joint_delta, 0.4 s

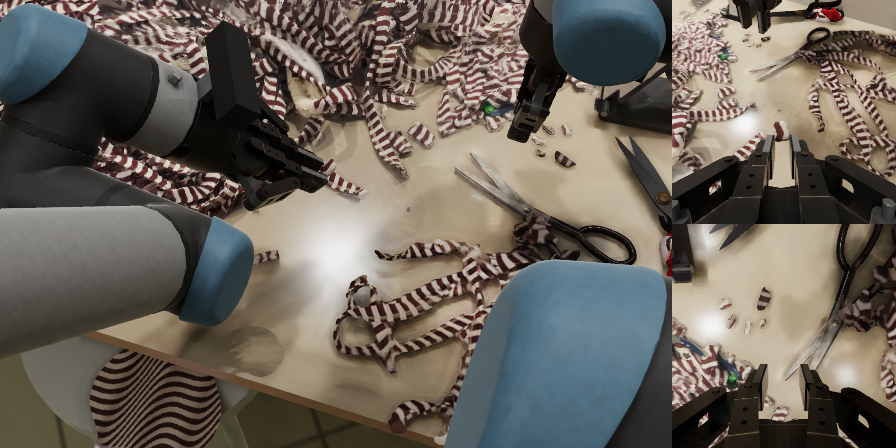R joints -174 -44 63 -107 -85 96, 752 -22 84, -4 8 -100, -100 1 4, 27. L joints -187 -65 118 -174 -125 45, 597 168 112, 34 -62 -71, -88 -48 0, 13. Camera 163 -2 768, 50 16 -85, 31 -95 0

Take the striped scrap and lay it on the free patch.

R538425599569733262501 L500500500500500500490
